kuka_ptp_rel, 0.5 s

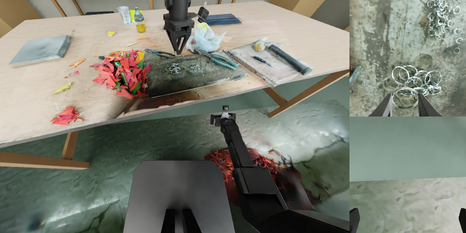R joints 1 9 0 -82 0 0 25, 562 -283 -289, 83 -10 -54, -1 -99 17, 99. L joints 108 -10 -115 67 112 -15 -77, 636 12 83, 1 -1 -100, -92 -40 -1, 25. Torso joints 200. Base. Camera 219 23 280, 50 0 -86, 0 -100 0

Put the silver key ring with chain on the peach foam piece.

R: GRIP(99.8)
L: PTP_REL {A1 2.66, A2 -7.08, A3 -1.10, A4 3.79, A5 1.76, A6 6.16, A7 -0.58}
L: GRIP(19.7)
SET_base({forward 0.0, left 0.0, turn_left 0.02})
